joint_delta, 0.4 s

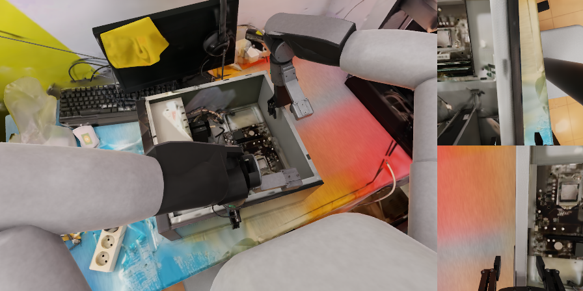R joints 110 31 -138 -66 11 -59 70, 464 -304 166, -16 -18 -97, 12 97 -20, 51. L joints -125 3 124 -117 -109 50 -5, 241 -17 159, 0 1 -100, -99 13 0, 58. Camera 119 68 832, 42 -18 -89, -39 -92 0

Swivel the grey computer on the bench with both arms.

R494503502497491503493499 L508497505502503494506499
